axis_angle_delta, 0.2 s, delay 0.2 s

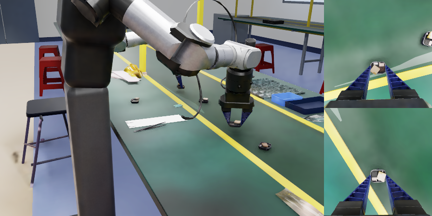R 466 -184 34, 16 29 -94, 88 -47 1, 44. L 475 349 37, 34 -8 -94, -25 -97 0, 44. Camera -184 -1137 501, 33 88 -34, 94 -35 0

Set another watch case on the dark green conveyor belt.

right position: 1.9 0.1 -1.8; rotation: 0.14 -0.05 -0.99 7.0; gripper: 3.7
left position: 2.1 -0.7 -1.6; rotation: 0.23 0.96 -0.14 0.2; gripper: 3.7
